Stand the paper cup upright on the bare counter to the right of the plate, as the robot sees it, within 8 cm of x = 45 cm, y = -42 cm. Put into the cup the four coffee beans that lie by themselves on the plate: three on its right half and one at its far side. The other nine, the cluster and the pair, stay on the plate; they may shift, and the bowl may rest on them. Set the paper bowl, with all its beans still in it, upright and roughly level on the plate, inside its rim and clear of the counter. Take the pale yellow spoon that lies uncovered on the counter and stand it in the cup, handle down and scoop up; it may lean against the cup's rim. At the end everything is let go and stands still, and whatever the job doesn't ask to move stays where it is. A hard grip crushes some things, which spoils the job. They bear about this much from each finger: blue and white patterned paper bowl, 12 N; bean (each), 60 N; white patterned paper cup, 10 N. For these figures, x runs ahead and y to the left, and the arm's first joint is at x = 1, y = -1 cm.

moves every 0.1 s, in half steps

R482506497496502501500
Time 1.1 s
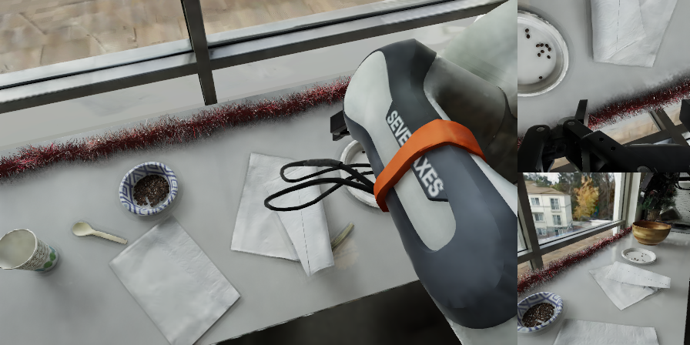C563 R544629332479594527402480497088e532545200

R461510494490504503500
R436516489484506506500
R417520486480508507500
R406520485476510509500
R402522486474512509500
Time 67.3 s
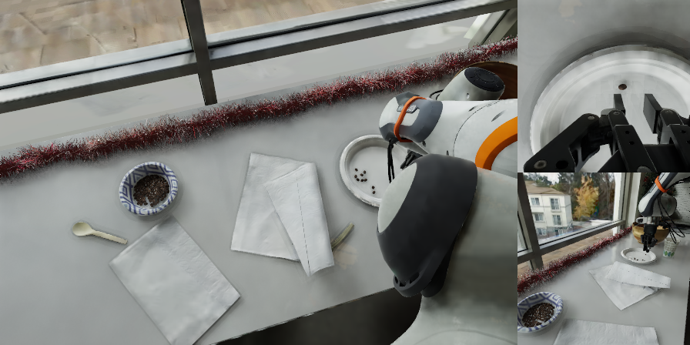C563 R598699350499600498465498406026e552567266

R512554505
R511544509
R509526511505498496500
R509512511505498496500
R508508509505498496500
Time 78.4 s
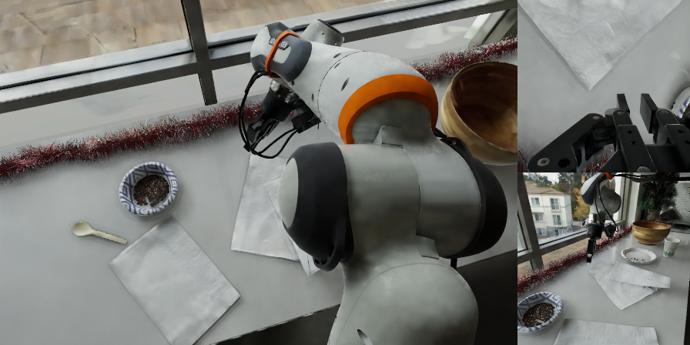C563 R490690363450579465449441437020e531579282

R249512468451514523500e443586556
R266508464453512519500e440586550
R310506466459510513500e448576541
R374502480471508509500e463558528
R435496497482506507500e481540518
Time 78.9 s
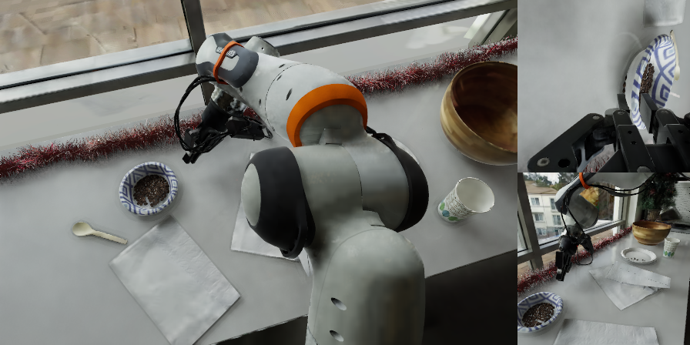C563 R453692355442565450452424457020e522589288

R474492509490504506500
R492490512494504505500
R493490511495504504500
R491492508497504505500
R490494506497502505500
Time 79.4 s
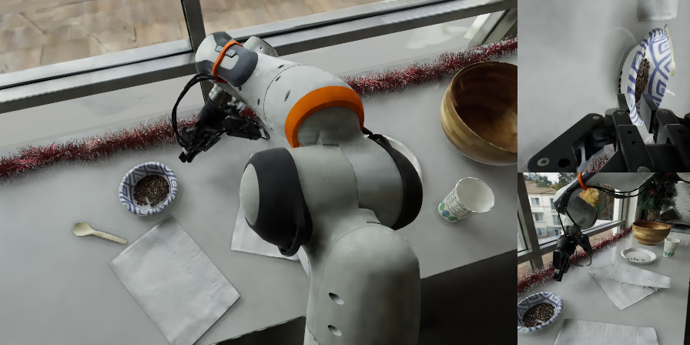C563 R452691355441563449452422459020e522591289

R491496505
R495500504
R497502503
hold
hold
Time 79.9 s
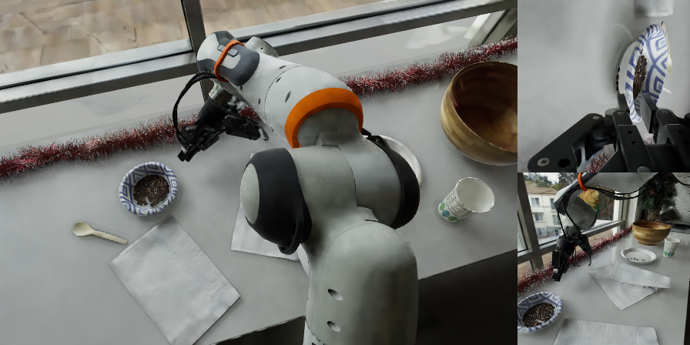C563 R451691356439561449453421461020e522593290

hold
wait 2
R483514486
R465528474
R453542466
R448552460
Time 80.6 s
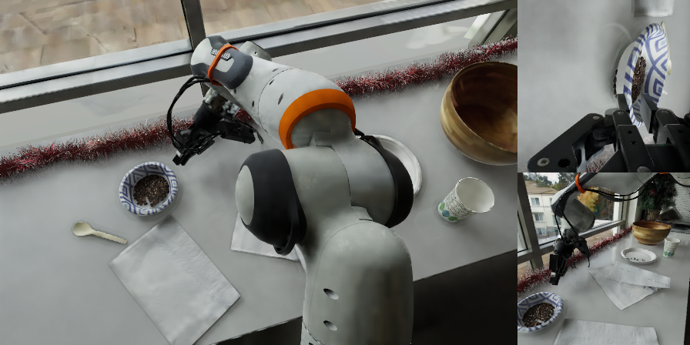C563 R446694353440560448454420461020e520593290

R452554462
R458550462
R466542469
R474536472
R482526479
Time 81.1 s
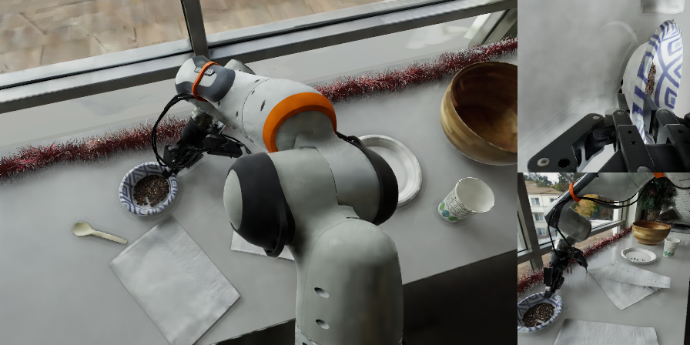C563 R439701347440560447453420462020e517595290

R486522483
R491514489
R495510494
R499508496
R499508496
R499508496506500500493
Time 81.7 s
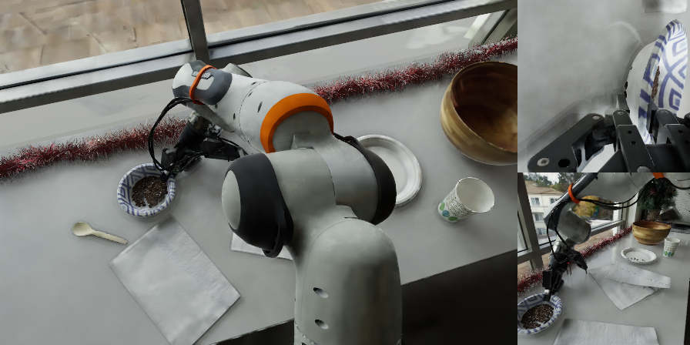C563 R438703346440561447453420462019e516595290

R499508496506500500494
R500506494506500500495
R500502494
R501494492
R498488488
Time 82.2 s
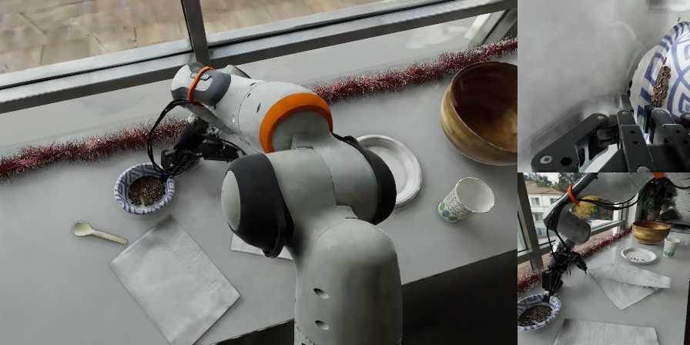C563 R437704346440561449453421460013e516594290

R496480485
R494472484
R496462485
R498452488502500496500
R502438493506502492500
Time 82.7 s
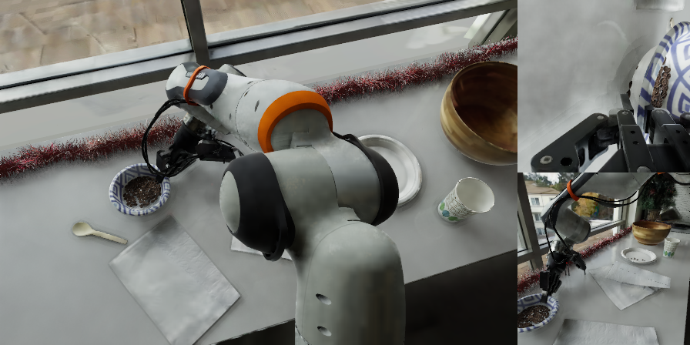C563 R435700345440561449454421459013e516591289

R505428493508502488500
R508420494508502485500
R508416491509502482500
R509438489506502485500
R512462490504502486500
